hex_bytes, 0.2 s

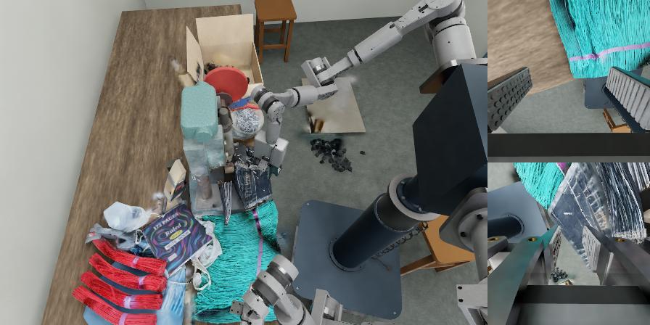R 72 855 494, -2 100 0, -87 -2 49, 27. L 21 810 45, 2 100 1, 25 -1 97, 81. Camera 950, -1 85 53, 100 1 0

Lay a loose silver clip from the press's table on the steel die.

8C07BC8DF80D7F17C5A25800800800800800800000
